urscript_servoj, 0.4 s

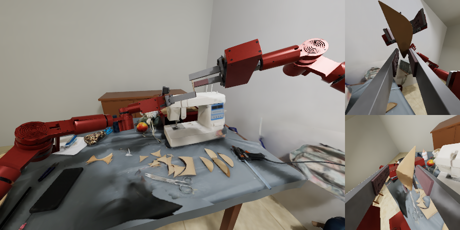R joints 26 62 8 -66 144 54 -4, 516 -70 380, 24 93 -29, 79 -36 -50, 52. L joints -18 87 32 -50 -56 -70 -81, 511 -63 331, -23 -93 28, -95 28 15, 19. Torso joints 480. Base. Camera 99 0 426, 92 1 -38, 2 -100 0
servoj([0.4620, 1.0858, 0.1353, -1.1568, 2.5105, 0.9359, -0.0666]) # right
rq_move(115) # right
servoj([-0.3069, 1.5212, 0.5553, -0.8674, -0.9732, -1.2160, -1.4144]) # left
rq_move(205) # left
set_torso([0.480])
set_base([0.000, 0.000, 0.0000])

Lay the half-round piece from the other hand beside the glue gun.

servoj([0.4593, 1.0904, 0.1333, -1.1534, 2.5021, 0.9322, -0.0669]) # right
rq_move(191) # right
servoj([-0.3091, 1.5272, 0.5523, -0.8658, -0.9759, -1.2105, -1.4109]) # left
rq_move(236) # left
set_base([0.000, 0.000, 0.0007])
